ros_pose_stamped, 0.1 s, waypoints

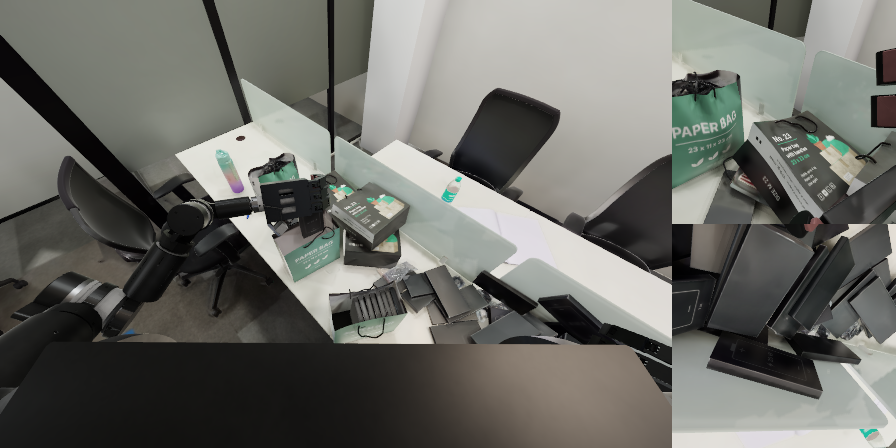R 110 -661 350, -7 65 -76, 99 10 -1, 102, tips -35 87 165, 25 196 216, 23 222 191, 23 241 161. L 633 124 356, 1 -42 -91, -81 53 -25, 73, tips -31 -95 160, 2 -184 189, -21 -194 156, -20 -211 126. Base. Camera 113 1 947, 59 0 -81, 1 -100 0
right_pose: {position: {x: 0.1099, y: -0.6609, z: 0.3503}, orientation: {x: -0.628, y: -0.695, z: -0.232, w: 0.261}}
right_gripper: {position: 0.1023}
right_thumb: {thumb_x: -0.0345, thumb_y: 0.0868, thumb_z: 0.1646}
right_index: {index_x: 0.0252, index_y: 0.1959, index_z: 0.2160}
right_middle: {middle_x: 0.0232, middle_y: 0.2218, middle_z: 0.1913}
right_ring: {ring_x: 0.0228, ring_y: 0.2409, ring_z: 0.1606}
left_pose: {position: {x: 0.6329, y: 0.1244, z: 0.3563}, orientation: {x: 0.446, y: -0.869, z: 0.194, w: 0.094}}
left_gripper: {position: 0.0728}
left_thumb: {thumb_x: -0.0309, thumb_y: -0.0945, thumb_z: 0.1598}
left_index: {index_x: 0.0016, index_y: -0.1838, index_z: 0.1891}
left_middle: {middle_x: -0.0212, middle_y: -0.1936, middle_z: 0.1559}
left_ring: {ring_x: -0.0201, ring_y: -0.2110, ring_z: 0.1264}
base: {forward: 0.0000, left: 0.0000, turn_left: 0.000}

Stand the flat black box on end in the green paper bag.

right_pose: {position: {x: 0.1089, y: -0.6611, z: 0.3502}, orientation: {x: -0.628, y: -0.695, z: -0.231, w: 0.263}}
right_thumb: {thumb_x: -0.0350, thumb_y: 0.0873, thumb_z: 0.1634}
right_index: {index_x: 0.0255, index_y: 0.1961, index_z: 0.2162}
right_ring: {ring_x: 0.0225, ring_y: 0.2408, ring_z: 0.1605}
left_pose: {position: {x: 0.6341, y: 0.1248, z: 0.3318}, orientation: {x: 0.451, y: -0.865, z: 0.194, w: 0.099}}
left_gripper: {position: 0.0716}
left_thumb: {thumb_x: -0.0304, thumb_y: -0.0944, thumb_z: 0.1605}
left_index: {index_x: 0.0014, index_y: -0.1849, index_z: 0.1902}
left_middle: {middle_x: -0.0220, middle_y: -0.1927, middle_z: 0.1554}
left_ring: {ring_x: -0.0207, ring_y: -0.2104, ring_z: 0.1260}
base: {forward: -0.0001, left: 0.0000, turn_left: -0.001}
